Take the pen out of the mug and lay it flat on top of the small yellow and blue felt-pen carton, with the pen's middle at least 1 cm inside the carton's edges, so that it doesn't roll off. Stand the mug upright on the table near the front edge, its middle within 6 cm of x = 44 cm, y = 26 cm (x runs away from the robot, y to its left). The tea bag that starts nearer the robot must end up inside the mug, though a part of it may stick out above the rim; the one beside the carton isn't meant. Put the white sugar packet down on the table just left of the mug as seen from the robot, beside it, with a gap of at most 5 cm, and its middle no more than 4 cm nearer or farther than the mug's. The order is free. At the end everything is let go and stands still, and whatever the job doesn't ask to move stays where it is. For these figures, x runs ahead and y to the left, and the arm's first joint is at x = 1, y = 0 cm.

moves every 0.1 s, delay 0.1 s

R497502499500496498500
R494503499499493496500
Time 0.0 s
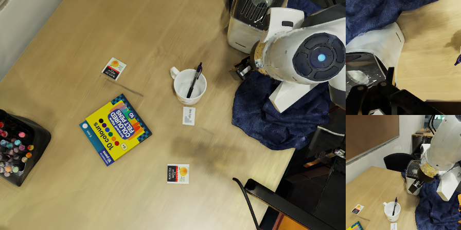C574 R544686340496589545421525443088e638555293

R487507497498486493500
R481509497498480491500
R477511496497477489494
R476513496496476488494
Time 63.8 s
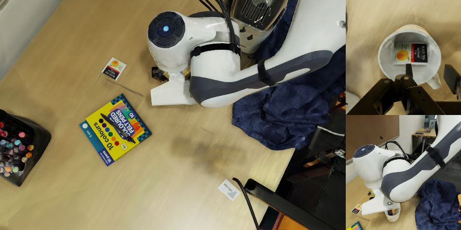C574 R502720336511599509401511500047e599596312

R489518497493498499500
R493516496495497499500
R496512497496497499500
R497509498497497500500
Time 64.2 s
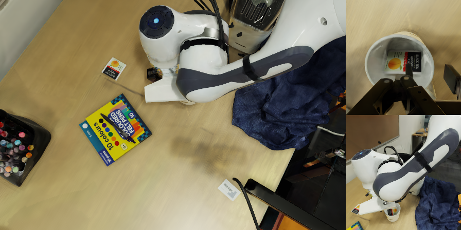C574 R499726335512599502401512499047e597604314

R498507499498498500500
R498507499498498500500
R497507499498498500500
R497505499498498500500
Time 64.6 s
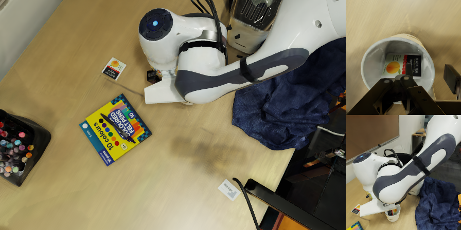C574 R499728335513599501401513499047e596607315

R497502499498497500500
R497500499498497500500
R498499499499497500500
R498498499
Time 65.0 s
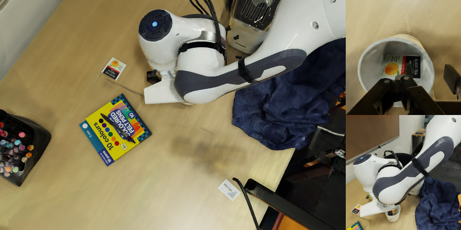C574 R499730335513599501401513499047e596608315

R499498499
R499498499
hold
hold
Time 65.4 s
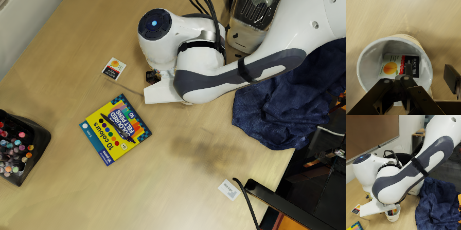C574 R498729335513599501401513497047e596608315

hold
hold
hold
hold
R500501501500500500460
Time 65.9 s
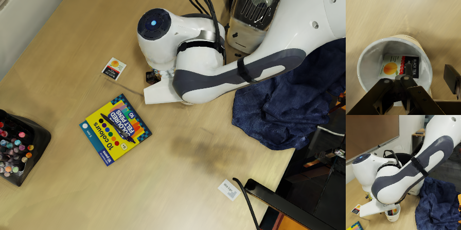C574 R498729335513599500401513496047e596608315

R500501501500500500460
R500501500500500500460
R500500500500500500466
R500500500500500500475
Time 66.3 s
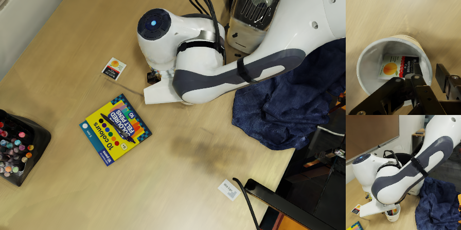C574 R498729335513599500401513496021e596608315

R500499501500500500484
R504490497500501500493
R507480492500502500495
R516476482500507500495
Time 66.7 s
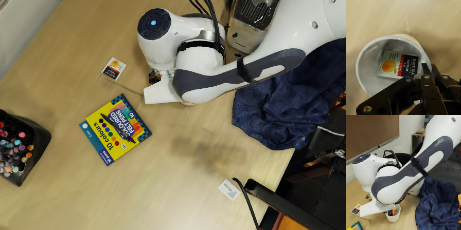C574 R498729335513599500401513497006e596608315

R526471472501513500495
R530471469501515500495
R535476464502519501495
R539481462502522501495
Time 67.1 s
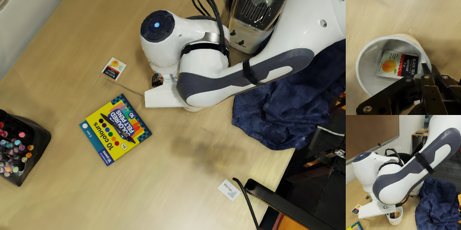C574 R502726329514599497401514505006e597602313

R535486469502519501495
R537488469502520501495
R538489468502522502495
R533488474502519502495
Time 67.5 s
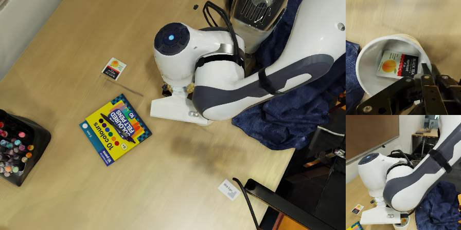C574 R509725319514599495404515523006e600594311

R535488471503520502495
R537487469503522502495
R531487474503519502495
R534487471503520502495
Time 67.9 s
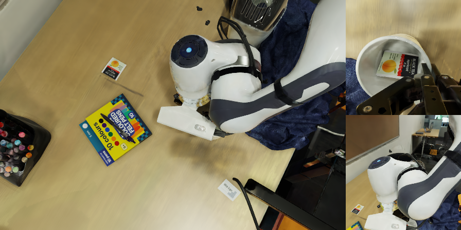C574 R517725311513599492410515540006e603588309

R536487469503522502495
R531487475503519502495
R534488472503519502495
R533488473503519502495
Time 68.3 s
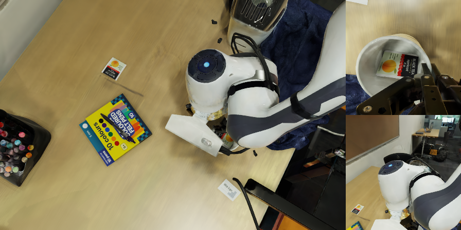C574 R524726303513599490418516555006e606582305

R531488474503519502495
R528492478503516502495
R524496482503512503495
R520498487503510503495
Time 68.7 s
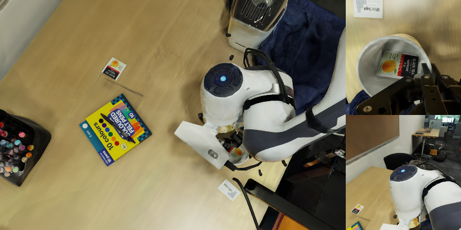C574 R531726295512599489427516567006e607579302

R517499490502508503495
R514497491502507503495
R511496492502506503495
R509494493502505503495
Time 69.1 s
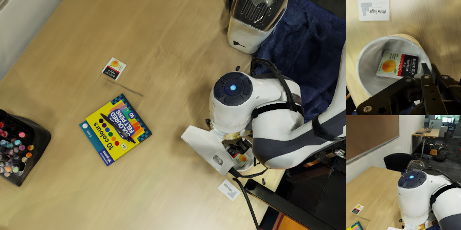C574 R535729292511599489431515571006e608578301

R507495494502504503495
R506498495502504503495
R506499496501503502495
R506499496501503502495
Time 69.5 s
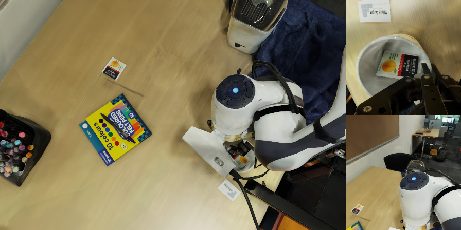C574 R535729292511599490432515572006e608578300

R506499496501503502495
R506499496501503502495
R506499496501503502495
R506499496501503502495
R506499496501502502495
R505499496
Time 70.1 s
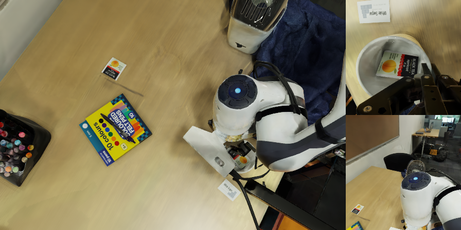C574 R535729292510599490433514573006e608578300

R505500497
R503500498
R502500500
hold
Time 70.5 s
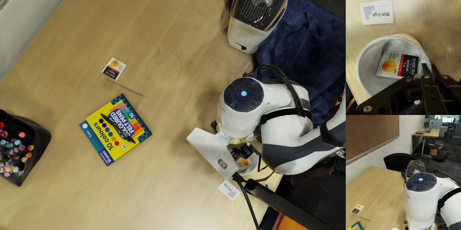C574 R537729290508599490434513574006e608577299

R500500502
R500500502
R500500502
R500500502
R500500502
R500500503
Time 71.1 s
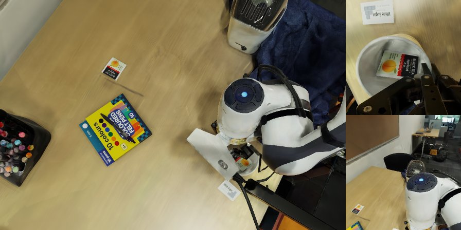C574 R537729290508599490434513574006e608577299

R500500502
R500500502
R500499502500500500530
R500498502500500500530
R500488502500500500528
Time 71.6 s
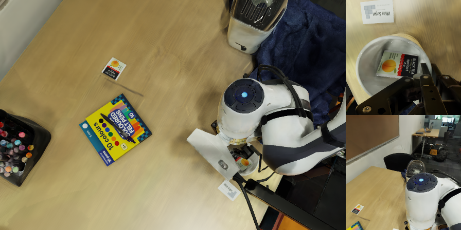C574 R537730291509599491433513574017e609576299

R499477500500500500519
R502459502500500500516
R507443504499500500508
R520440513499501500524
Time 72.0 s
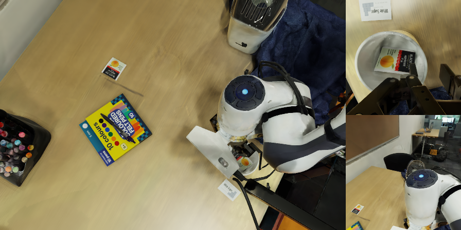C574 R536725292508599492433512574039e611574299

R533442522498500500519
R531459517498499500517
R523475509497498500508
R512487498497498500500
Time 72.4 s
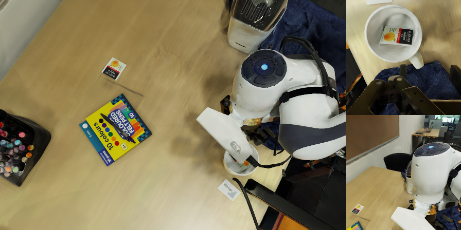C574 R542712299508599493435510575061e621565297

R505494492496498500500
R501496490496498500500
R499495492496498500500
R498495495497498500500
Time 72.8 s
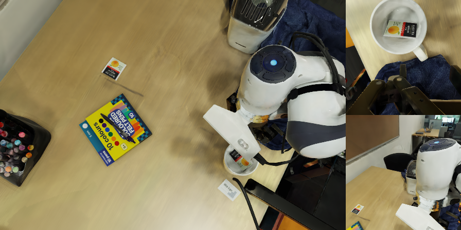C574 R545710299509599492435511575061e624563297

R499496498
R498497501
R498498501
hold
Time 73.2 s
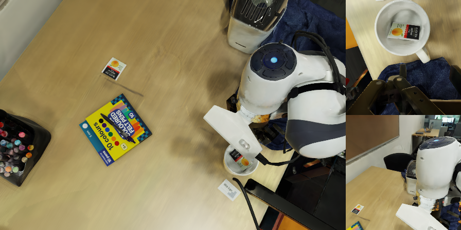C574 R545709298509599490434513574061e625563297

hold
hold
hold
hold
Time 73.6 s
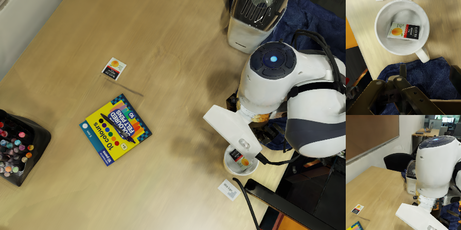C574 R545709298509599490434513574061e625563297

hold
hold
hold
hold
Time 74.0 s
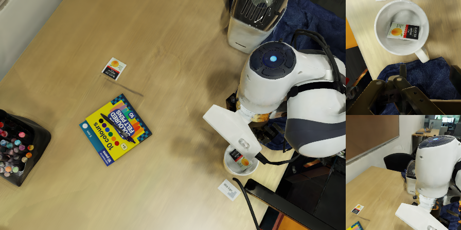C574 R545709298509599490434513574061e625563297

hold
hold
hold
hold
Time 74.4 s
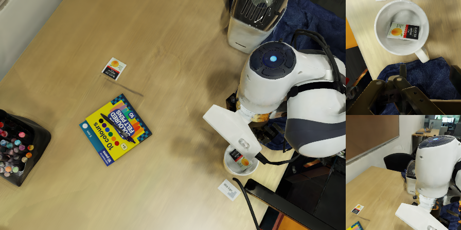C574 R545709298509599490434513574061e625563297

hold
hold
hold
hold
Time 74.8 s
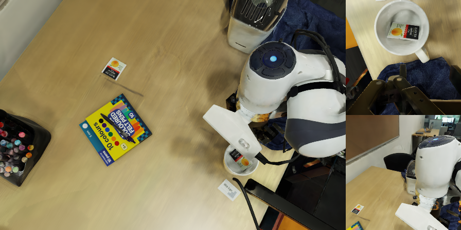C574 R545709298509599490434513574061e625563297

done
